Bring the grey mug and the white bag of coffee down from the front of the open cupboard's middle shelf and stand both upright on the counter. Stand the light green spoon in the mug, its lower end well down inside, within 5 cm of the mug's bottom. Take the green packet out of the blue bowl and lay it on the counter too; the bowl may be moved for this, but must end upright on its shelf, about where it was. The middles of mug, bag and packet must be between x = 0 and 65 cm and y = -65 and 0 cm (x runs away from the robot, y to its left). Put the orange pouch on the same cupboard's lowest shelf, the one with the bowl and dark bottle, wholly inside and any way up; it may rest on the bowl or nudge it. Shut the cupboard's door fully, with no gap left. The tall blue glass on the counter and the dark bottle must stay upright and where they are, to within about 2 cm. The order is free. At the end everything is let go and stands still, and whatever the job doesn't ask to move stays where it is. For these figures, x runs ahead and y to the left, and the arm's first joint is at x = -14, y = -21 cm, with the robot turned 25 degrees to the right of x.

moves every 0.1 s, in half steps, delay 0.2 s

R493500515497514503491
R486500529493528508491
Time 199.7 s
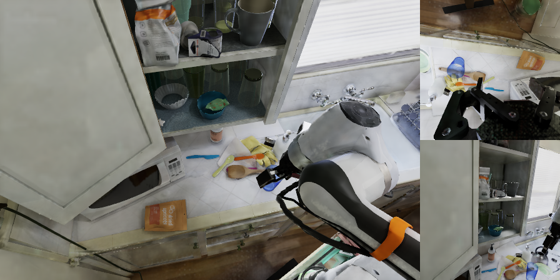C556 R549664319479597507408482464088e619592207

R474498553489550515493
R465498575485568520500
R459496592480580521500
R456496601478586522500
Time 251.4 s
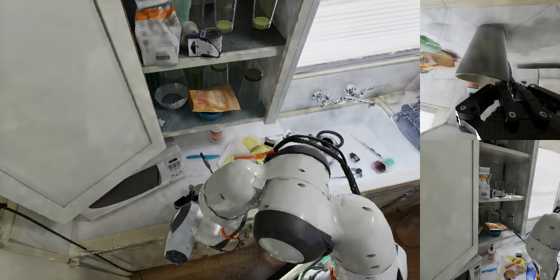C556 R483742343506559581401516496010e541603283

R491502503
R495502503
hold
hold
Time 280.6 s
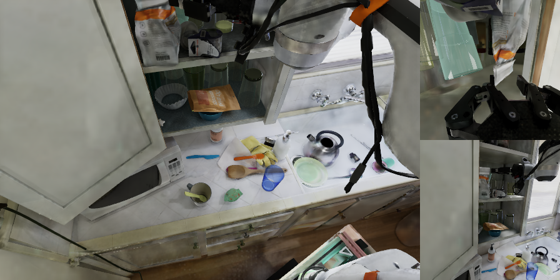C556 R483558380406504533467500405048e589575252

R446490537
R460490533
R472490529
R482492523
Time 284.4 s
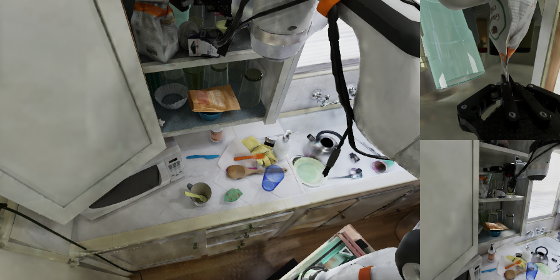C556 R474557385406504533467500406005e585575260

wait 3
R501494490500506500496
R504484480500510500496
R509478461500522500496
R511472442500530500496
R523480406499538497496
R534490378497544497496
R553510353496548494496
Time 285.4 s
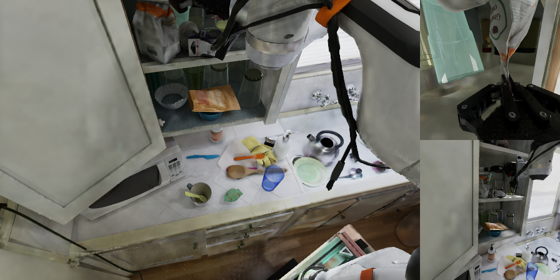C556 R475556383410504543457500410004e586575255

R567530337494548492496
R567548341492544491496
R565566355492542491496
R550594380492540491496
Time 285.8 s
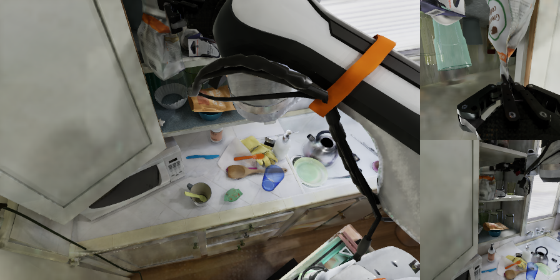C556 R479557364422508562438499422004e590576236

R538616399490538491496
R521634416494536494496
R509632423497536495496
R496636423501534498496
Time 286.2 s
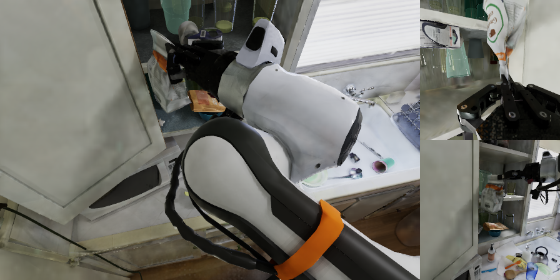C556 R483568347433514572427499432005e588583214

R487640420503536499496
R482644420504536499496
R478644421506536500496
R473648430507536498496
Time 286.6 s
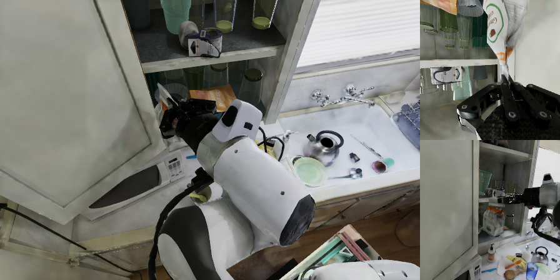C556 R481597335446522581417498445004e577600195

R468648437509536499496
R463648448512536502496
R456648456514536502496
R446648465516534503496e465732486
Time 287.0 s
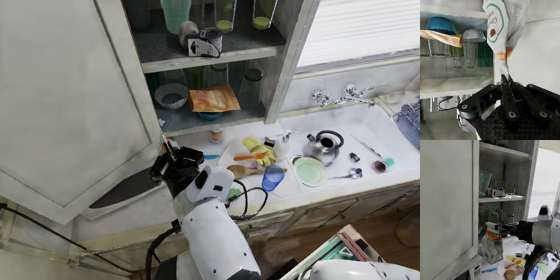C556 R475625325459526587409499458004e566628180

R438648471518534504496e473706506
R430652477518530504496
R425658479515528505496
R427664486517526506496e468584525
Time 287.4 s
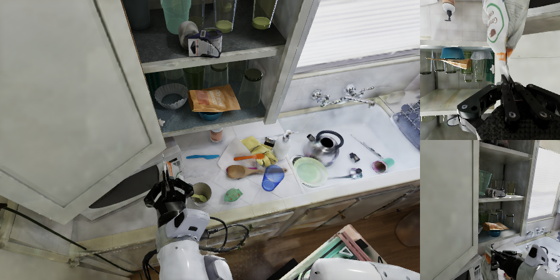C556 R471653320476525594403501475004e561657176

R429668491518524504496
R437672498517522506496
R444674503515522505496e441534539
R451660503513518504496e443528540
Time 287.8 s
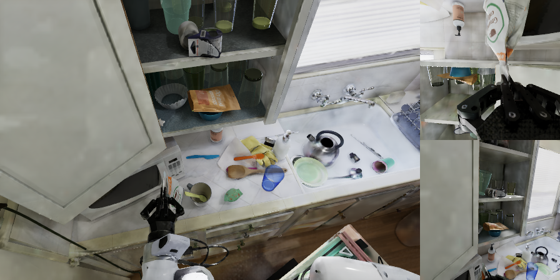C556 R465680319492518598400502491004e558670179

R452646499511512504496
R454622491507506504496
R456602486505500504496e468518527
R462578481505498504496e475508519
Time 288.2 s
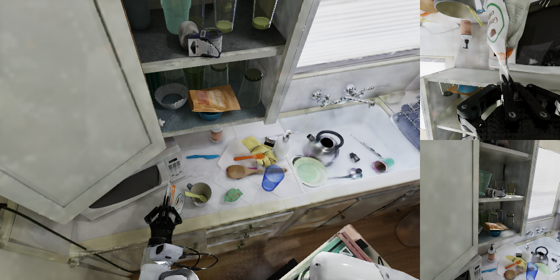C556 R464705322503513599400502502004e551674183

R465564480
R466548476
R466536476
R466528474e480476508
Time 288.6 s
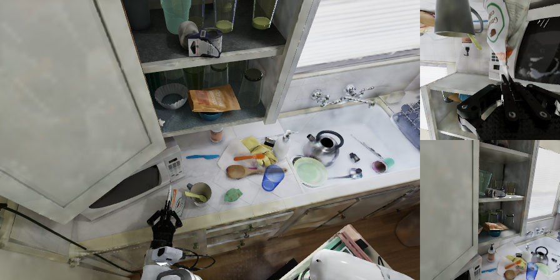C556 R463716323504511599400501504004e547676186

R466526476e479468508
R468522475
R471518474495498503496
R471512472493498502496
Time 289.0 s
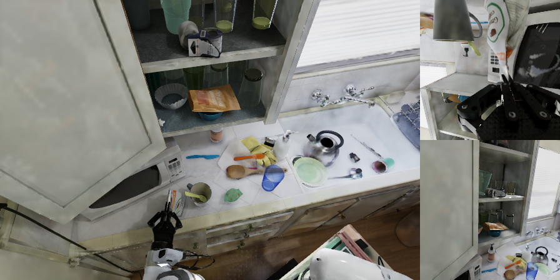C556 R462721324503508600400501503004e546676187

R472508470493498502496
R472508470493498502496
R472508470493498502496
R477508473493498502496
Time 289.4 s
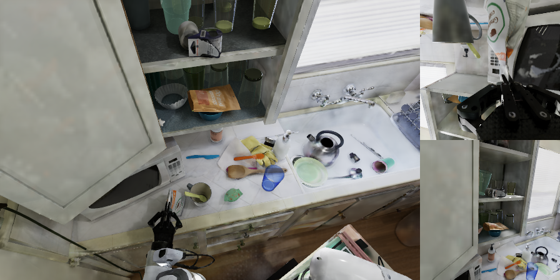C556 R462722324503508600400501503004e545675188

R485506482
R494502494
hold
hold
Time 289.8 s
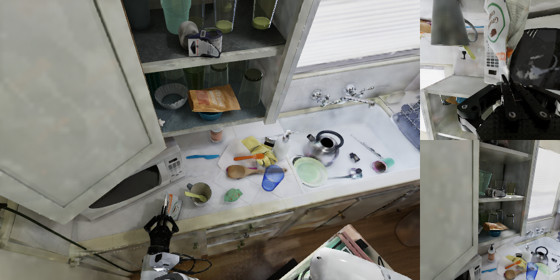C556 R459723320502510599400500502004e544672188

hold
hold
hold
R501500498503500499532
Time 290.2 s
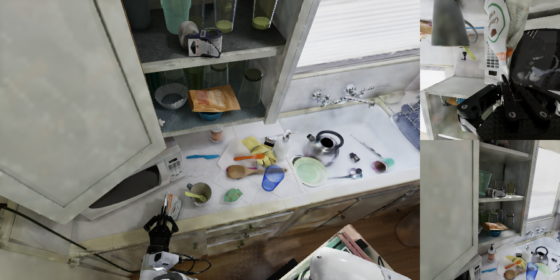C556 R458723320502511599400500502004e543671188

R501500498503500499532
R501500498503500499529
R500500500502500501520
R500500500502500501510
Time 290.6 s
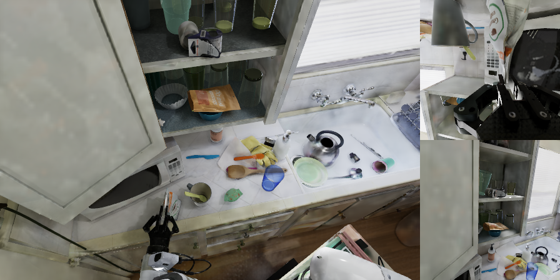C556 R458723320502511599400500502021e543671188

hold
hold
hold
hold
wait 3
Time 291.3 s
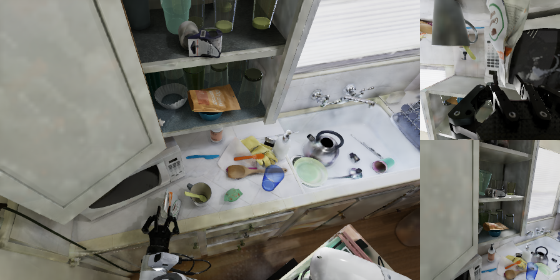C556 R458723320503511599400500503036e543671188

R498492468
R496482435
R488468410501498492500
R480458396501496485500e525424470
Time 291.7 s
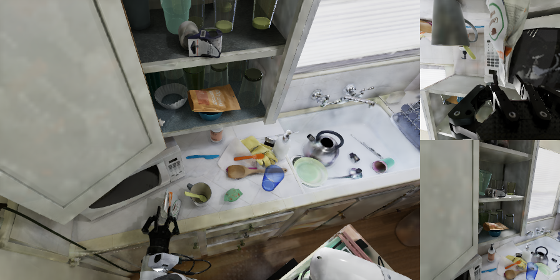C556 R458722319502510600400500502036e544672187

R464448410501496471500e503408484
R451444433500496462500
R432436450498496449500
R416428460499496439500
